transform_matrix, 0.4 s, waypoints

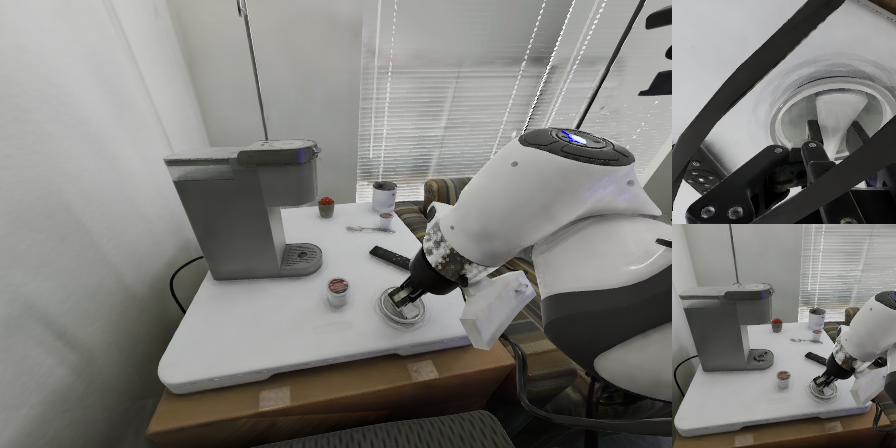R 528 120 22, 36 -7 -93, 15 99 -2, 25. Camera 393 409 375, 65 -57 -50, -67 -75 -2
matrix: -0.919 0.154 0.363 0.528 0.137 0.988 -0.072 0.120 -0.369 -0.017 -0.929 0.022; gripper: 0.025

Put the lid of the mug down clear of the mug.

matrix: -0.913 0.171 0.370 0.532 0.157 0.985 -0.069 0.120 -0.377 -0.005 -0.926 0.019; gripper: 0.000
